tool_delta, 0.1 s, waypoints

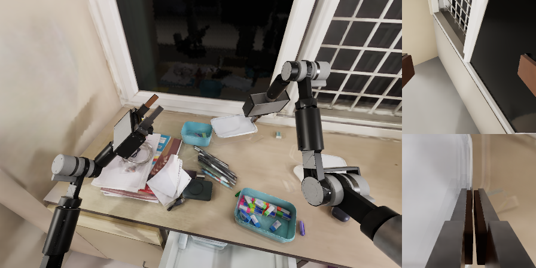R 223 514 626, -10 92 38, 97 0 24, 2. L -131 323 465, 71 -61 35, -34 15 93, 74. Base. Camera 629, 0 69 72, 100 0 0

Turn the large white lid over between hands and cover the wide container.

R506499496500500500498 B500500501
